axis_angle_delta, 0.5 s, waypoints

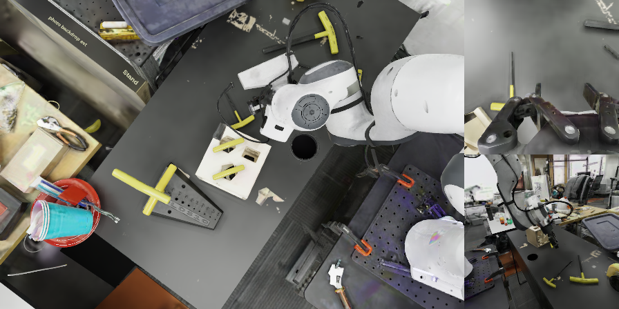R 571 -96 60, 34 -21 -92, -52 -85 0, 66. Camera 476 209 1111, 8 -11 -99, -83 -56 0

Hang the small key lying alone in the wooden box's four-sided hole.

position: 4.7 5.1 -0.4; rotation: 0.52 0.85 0.02 16.4; gripper: 2.4
